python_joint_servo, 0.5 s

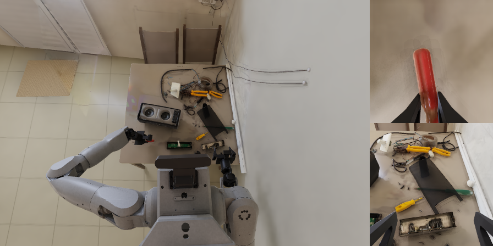R joints 57 -4 -6 146 -6 -23 0, 297 -247 247, 92 1 -40, 1 -100 0, 89. L joints 47 66 -88 -100 12 10 45, 411 269 33, -4 -43 -90, -99 13 -1, 18. Camera 72 9 1413, 33 -2 -95, -2 -100 1
right.servo_j([0.990, -0.068, -0.100, 2.544, -0.113, -0.403, 0.001])
right.gripper.move(0.089)
left.servo_j([0.818, 1.161, -1.544, -1.739, 0.210, 0.168, 0.777])
left.gripper.move(0.018)

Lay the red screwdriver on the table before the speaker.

left.servo_j([0.805, 1.149, -1.555, -1.727, 0.204, 0.162, 0.770])
left.gripper.move(0.036)
